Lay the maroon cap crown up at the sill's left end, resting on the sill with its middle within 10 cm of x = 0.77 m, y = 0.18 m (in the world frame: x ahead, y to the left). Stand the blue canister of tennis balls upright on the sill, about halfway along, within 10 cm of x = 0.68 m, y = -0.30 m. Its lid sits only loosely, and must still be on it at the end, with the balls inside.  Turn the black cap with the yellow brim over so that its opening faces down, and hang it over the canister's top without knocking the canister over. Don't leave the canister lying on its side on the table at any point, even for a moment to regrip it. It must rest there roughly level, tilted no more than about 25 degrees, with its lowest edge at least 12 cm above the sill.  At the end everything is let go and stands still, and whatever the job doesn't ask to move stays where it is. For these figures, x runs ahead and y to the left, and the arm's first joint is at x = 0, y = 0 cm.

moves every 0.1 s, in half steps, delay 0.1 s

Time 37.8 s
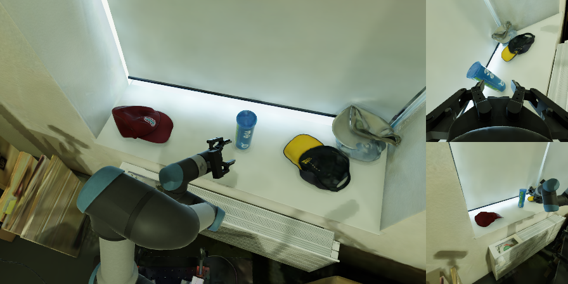C563 R522769379569548554520559422065

R514498488506508505500
R510498493
R507500496
R506500497
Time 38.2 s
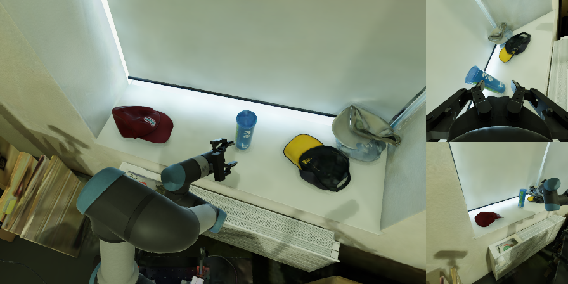C563 R525769377570549553513563424065

R504500498
hold
hold
hold
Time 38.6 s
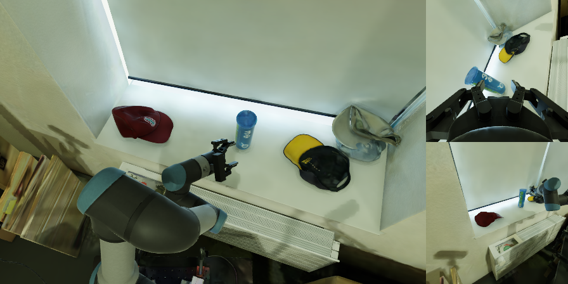C563 R525769376570548552513564424065

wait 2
R509504505503504503500
R536516517510512510500
R575534534520526519500
R621556550532540530500
R663578560542554537500
R693598563551564542500
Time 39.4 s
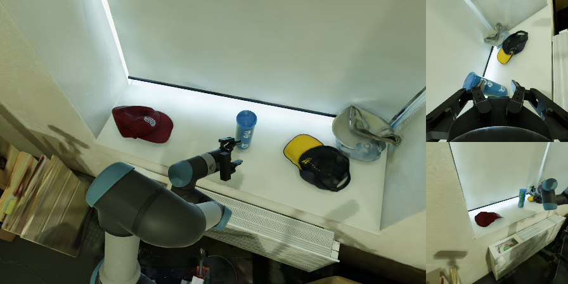C563 R533772380571549550502570428065

R708610555555568543500
R705614544555568543500
R684606532549562538500
R644586519539548528500
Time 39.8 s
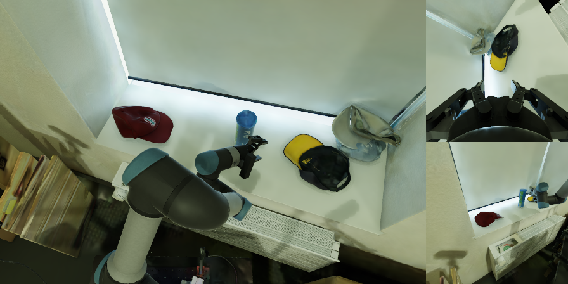C563 R556784387575552541471581449065

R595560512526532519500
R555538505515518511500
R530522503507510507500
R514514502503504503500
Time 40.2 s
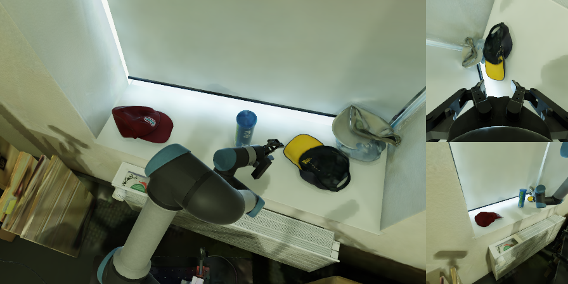C563 R570791388576554536457583466065

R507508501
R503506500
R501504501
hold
